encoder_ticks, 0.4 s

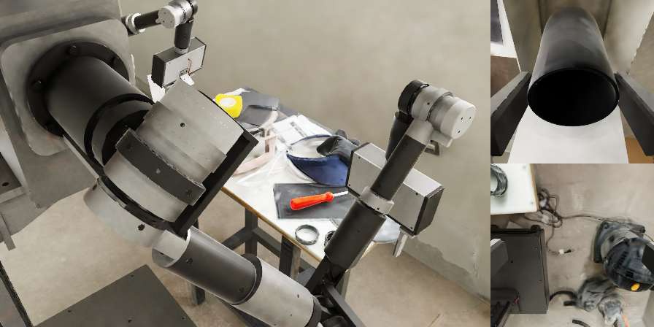R joints 127 -74 -83 -107 15 145 -2, 397 -421 166, 0 0 -100, -2 -100 0, 82. L joints -125 -72 150 -113 -38 129 10, 414 322 126, -5 30 -95, -98 -18 0, 46. Camera -158 -720 795, 49 61 -62, 78 -63 0
3492,1209,1105,835,2222,3694,2025,82,629,1224,3756,758,1614,3520,2162,46

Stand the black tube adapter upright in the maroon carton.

3492,1209,1105,835,2222,3694,2025,82,678,1219,3760,795,1681,3481,2199,0
